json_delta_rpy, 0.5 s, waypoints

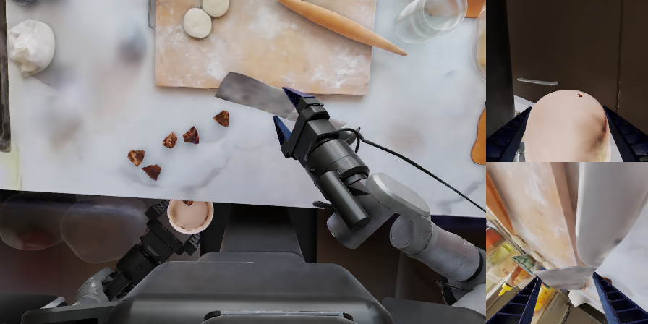R 303 -63 77, 61 37 -70, -79 23 -57, 72. L 34 162 -88, 68 -66 -31, 70 72 0, 98. Camera 294 -8 849, -14 3 -99, -1 -100 -3

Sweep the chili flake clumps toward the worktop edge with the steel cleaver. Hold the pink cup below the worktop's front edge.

{"right": {"position": {"x": -13.6, "y": 0.1, "z": -39.6}, "rotation": {"roll": 1.0, "pitch": 2.4, "yaw": -1.6}, "grip": 0.30}, "left": {"position": {"x": 0.6, "y": -1.0, "z": 0.0}, "rotation": {"roll": 0.0, "pitch": -0.1, "yaw": -0.2}, "grip": 0.55}}
